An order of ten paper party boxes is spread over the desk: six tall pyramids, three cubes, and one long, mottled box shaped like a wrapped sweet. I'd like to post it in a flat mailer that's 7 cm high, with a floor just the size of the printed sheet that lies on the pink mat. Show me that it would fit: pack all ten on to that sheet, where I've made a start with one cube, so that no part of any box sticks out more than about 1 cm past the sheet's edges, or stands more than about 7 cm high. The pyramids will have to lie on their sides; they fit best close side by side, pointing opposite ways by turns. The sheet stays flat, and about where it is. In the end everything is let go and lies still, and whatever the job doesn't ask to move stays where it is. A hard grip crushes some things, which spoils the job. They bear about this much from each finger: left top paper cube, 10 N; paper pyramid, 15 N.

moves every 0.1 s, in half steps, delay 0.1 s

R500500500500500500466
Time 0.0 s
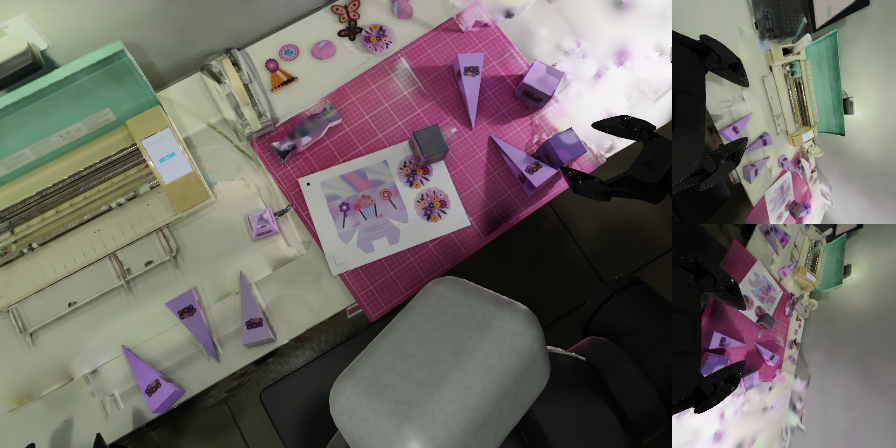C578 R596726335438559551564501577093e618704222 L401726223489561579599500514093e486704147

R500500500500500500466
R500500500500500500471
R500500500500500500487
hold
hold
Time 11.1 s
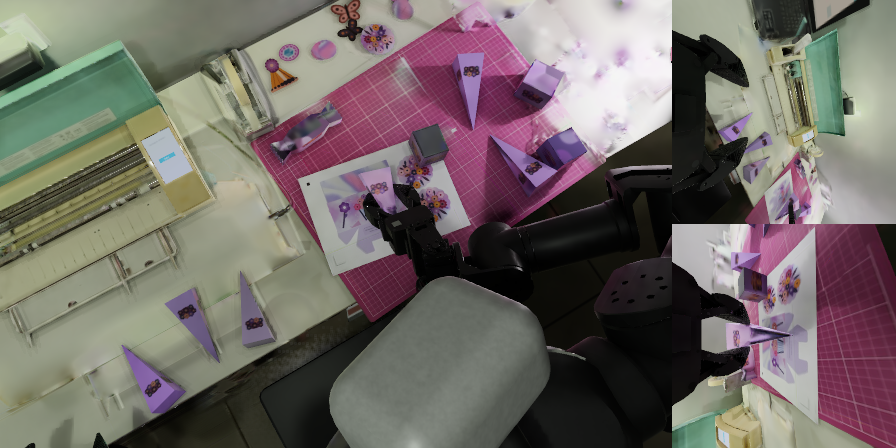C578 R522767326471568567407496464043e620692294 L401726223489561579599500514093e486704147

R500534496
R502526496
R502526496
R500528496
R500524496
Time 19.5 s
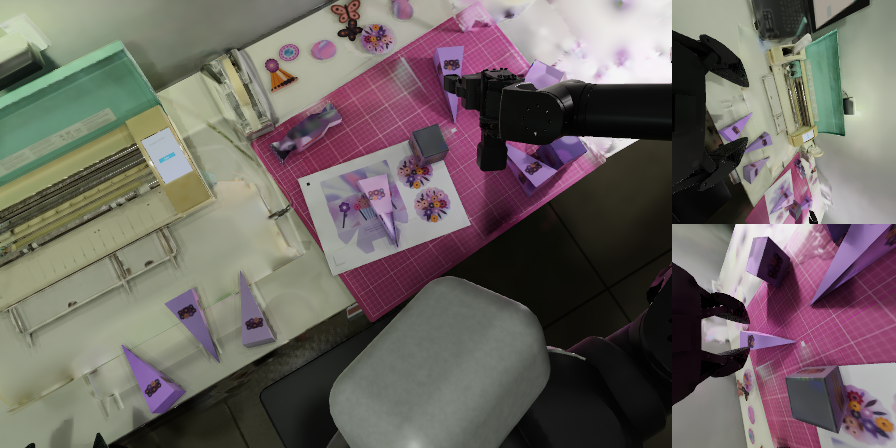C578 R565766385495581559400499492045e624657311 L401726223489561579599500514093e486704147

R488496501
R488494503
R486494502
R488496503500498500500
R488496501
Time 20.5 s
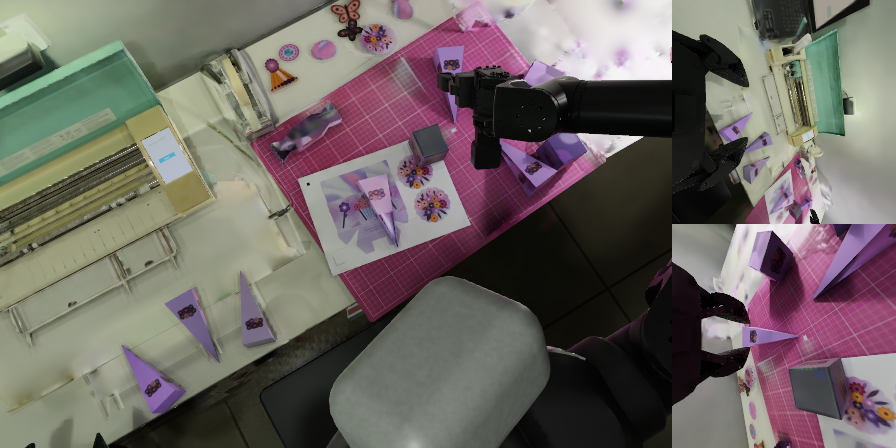C578 R562764386494581559400500491045e622657312 L401726223489561579599500514093e486704147

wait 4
R498508499
R498518499
R499528497
R503534495
R505536494
R505536494
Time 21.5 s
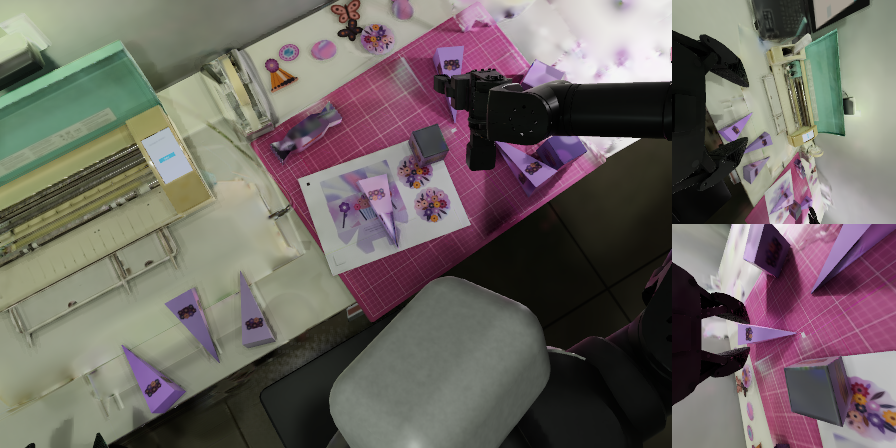C578 R560769386494580559400499491045e619659313 L401726223489561579599500514093e486704147

R504536495
R504536495
R505534494
R505532494498500499495
R504532495498500499495
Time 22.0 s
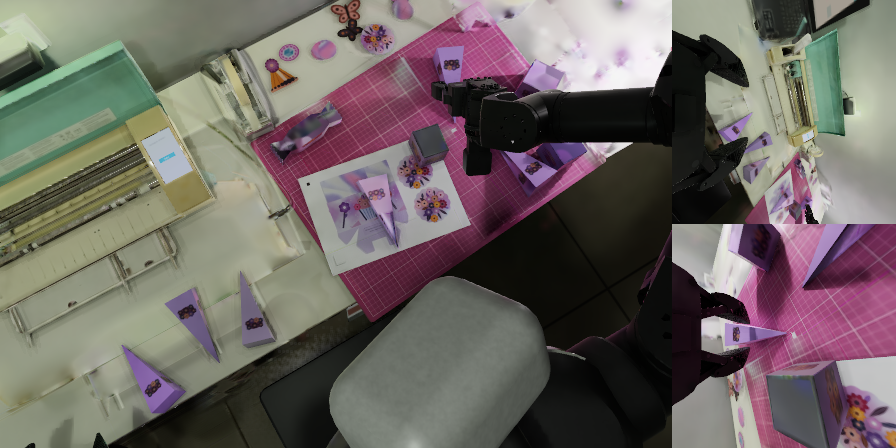C578 R560776386494581559400499491045e616663314 L401726223489561579599500514093e486704147

R506526496498500499494
R505520494498500499494
R504512495499500497494
R503508495500498500494
R504504495500500500494
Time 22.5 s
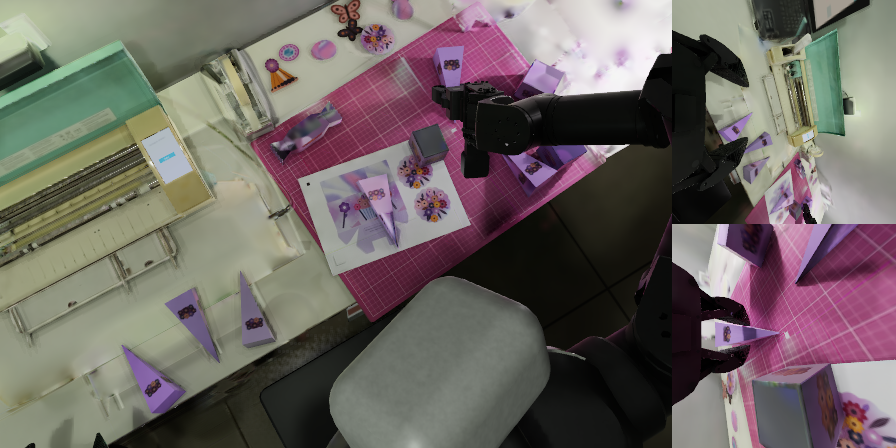C578 R560780386494581558400499491037e614665314 L401726223489561579599500514093e486704147

R508504497499500497494
R506504496498500499494
R504504497500500500494
R503502499500500500494
R504502497500500500495
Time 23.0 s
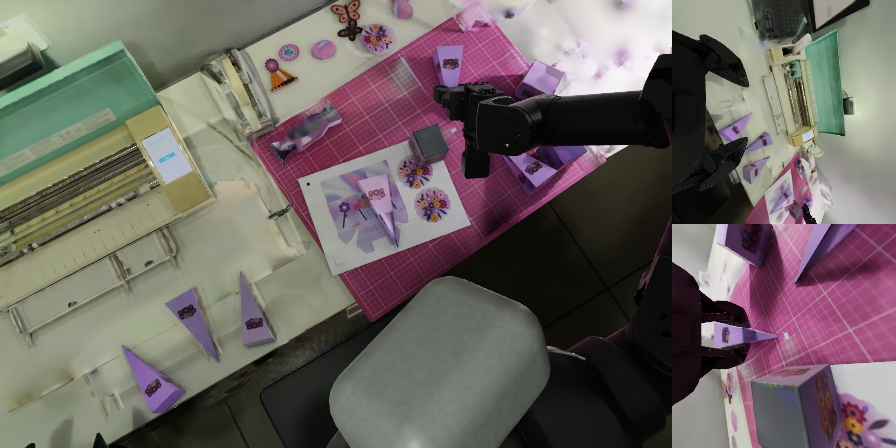C578 R561780386494581559400499491029e614665314 L401726223489561579599500514093e486704147

R504502497500500500495
hold
R501482498500500500507
R501462498
R497432505
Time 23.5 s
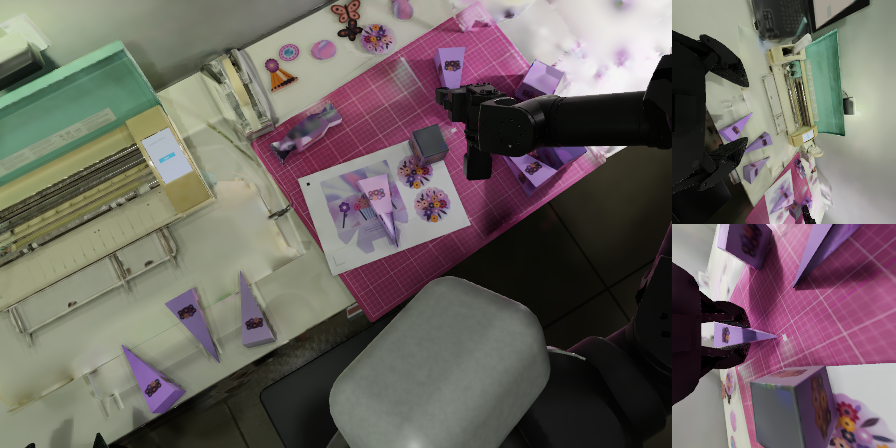C578 R562779385494581558400500491029e616664314 L401726223489561579599500514093e486704147

R494412508
R490404511
R490404511
R491440509
R491474509
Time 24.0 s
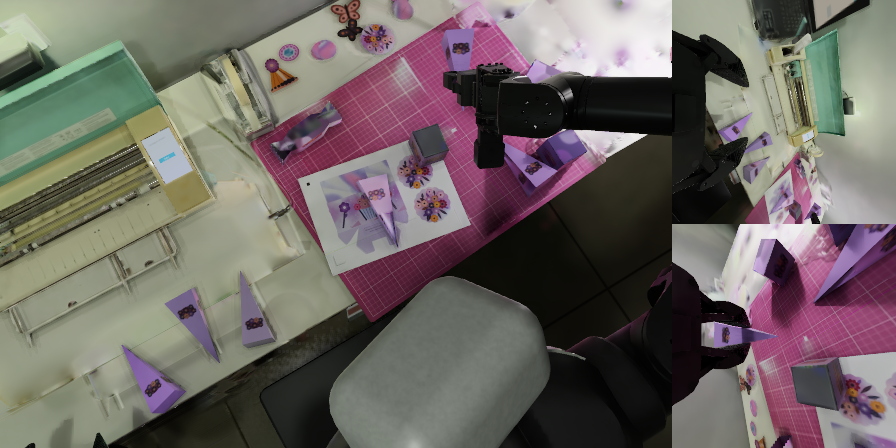C578 R562761385495582558400500490029e624656311 L401726223489561579599500514093e486704147

R496494500
R497496501
R498496504
R500494504
R498496504
R498496504
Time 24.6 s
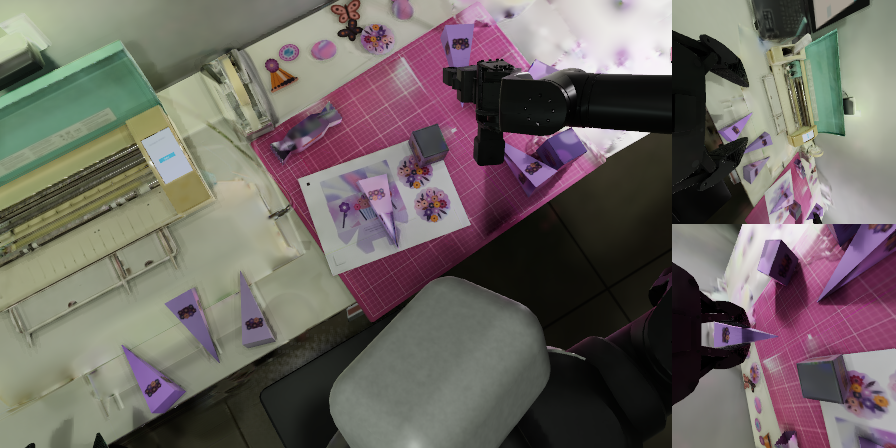C578 R561758385494581558400500490029e624655311 L401726223489561579599500514093e486704147

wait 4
R488504488501496498500e496500503
R458510458502488496500e487500509
R425520411502480496500e477500516
R404524371501472498500e468500520
R407522341498468499500e466496521
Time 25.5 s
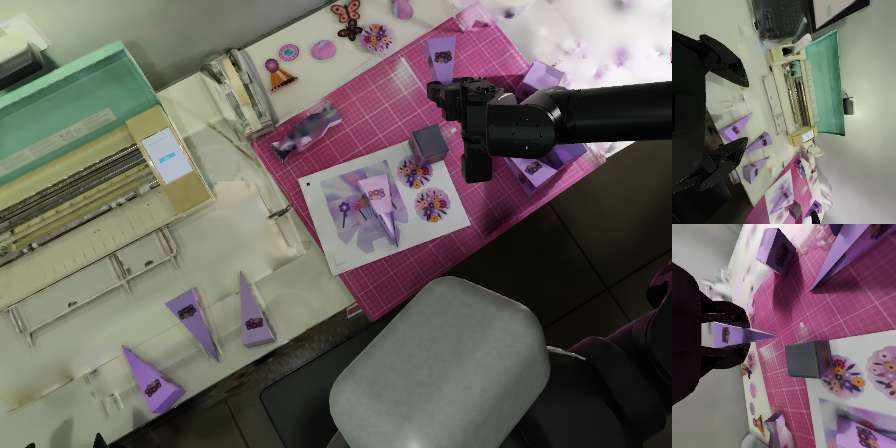C578 R550759375490579560402501482029e621654313 L401726223489561579599500514093e486704147

R425514332496472500500e464492521
R448506343494476499500e466490520
R470500371494482499500e473490514
R488500417496490500500e485492508
R497502463496494500500e495496502
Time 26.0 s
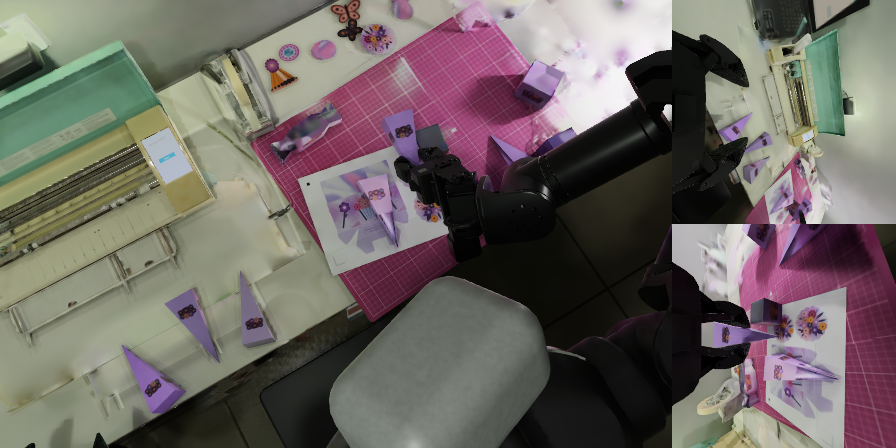C578 R535760340478580555407500463029e613653318 L401726223489561579599500514093e486704147

R502502490
hold
R504502495
R502502496
R502502496
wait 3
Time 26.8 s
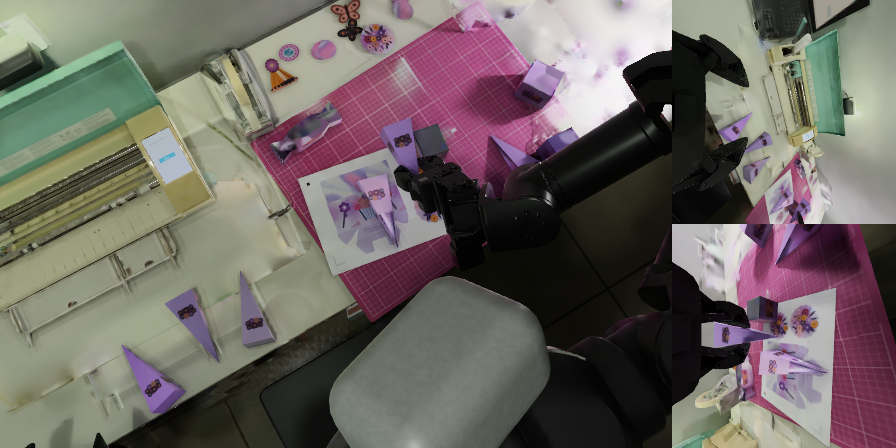C578 R535760337477581554408499461029e613652318 L401726223489561579599500514093e486704147

hold
R500510500
R500518500
R500526500
R500530500
R500532500
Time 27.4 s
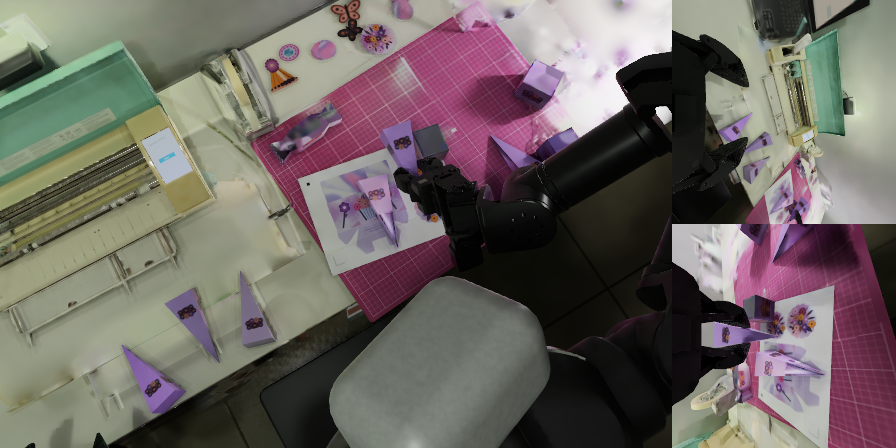C578 R535764337477581553408499461029e611654318 L401726223489561579599500514093e486704147

R498530499
R498524499
R497524501
R497528501
R497530501
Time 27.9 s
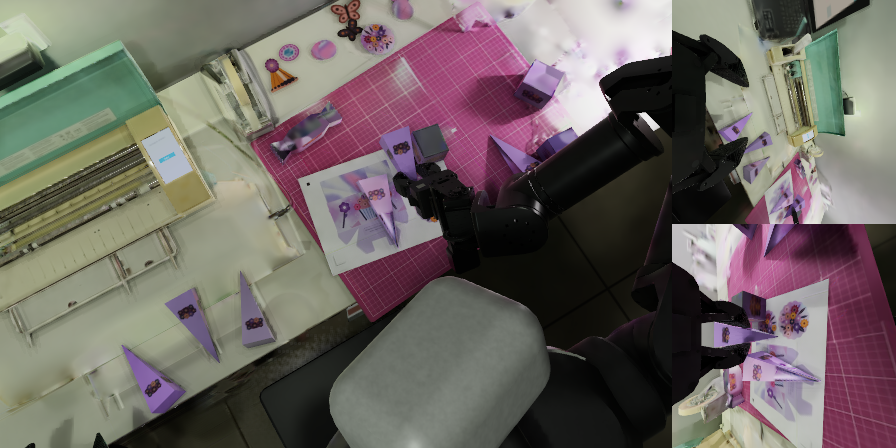C578 R535771337477581553408500461029e608658319 L401726223489561579599500514093e486704147

R498530499
R497524501
R498522499
R497524501
R498520499
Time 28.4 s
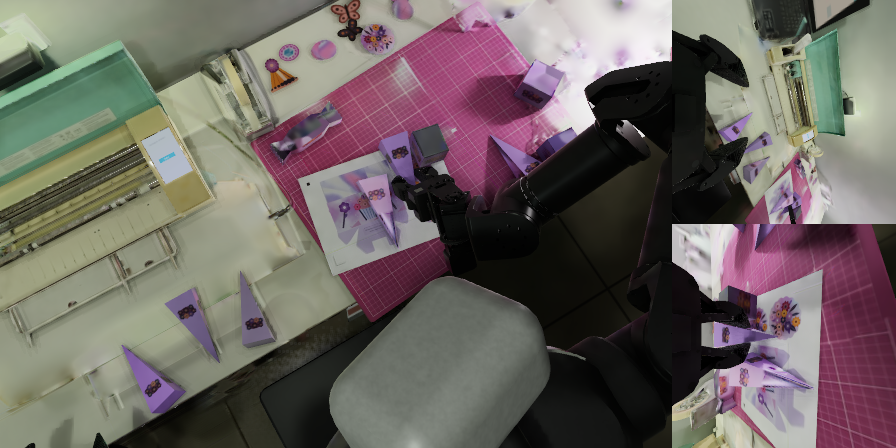C578 R535778337477581553408500461029e605662319 L401726223489561579599500514093e486704147

R497514501
R496506500502502501514
R498502499500500500509
R498500499500500500506
R498498504
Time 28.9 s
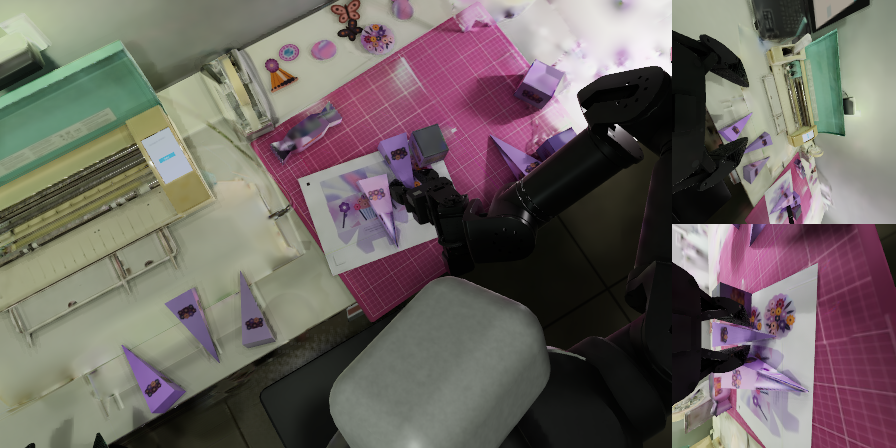C578 R535780337477581554408500461037e604665319 L401726223489561579599500514093e486704147

R499480502
R498462499
R497440501
R499430502
R498424504500500500539
